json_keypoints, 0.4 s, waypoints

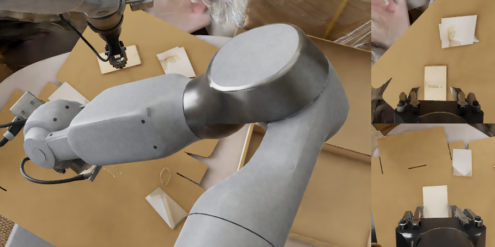R 274 91 103, 5 16 -99, 95 -30 0, 45. L 519 110 35, 0 -1 -100, -81 -59 1, 60. Camera 147 -187 1118, 25 9 -96, 35 -94 0
{"right": {"points": [267.2, 72.3, 221.0, 242.8, 101.3, 102.6, 304.5, 81.6, 102.8]}, "left": {"points": [518.9, 111.3, 155.4, 486.3, 86.5, 35.7, 551.1, 134.1, 35.2]}}

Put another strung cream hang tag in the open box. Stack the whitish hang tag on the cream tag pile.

{"right": {"points": [267.2, 72.2, 220.9, 245.8, 100.3, 102.6, 301.4, 82.6, 102.7]}, "left": {"points": [519.4, 112.5, 136.7, 486.8, 87.9, 16.8, 552.0, 135.8, 16.6]}}
